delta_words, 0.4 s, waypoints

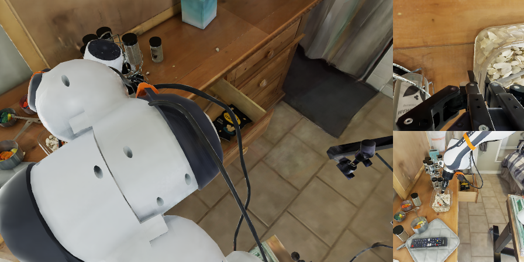R -310 743 523, -34 94 11, -69 -17 -70, 11. Camera 793, 0 84 54, 100 0 0

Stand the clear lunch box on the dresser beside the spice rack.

R left 1 down 3 away 5 tipaway 1 close 11
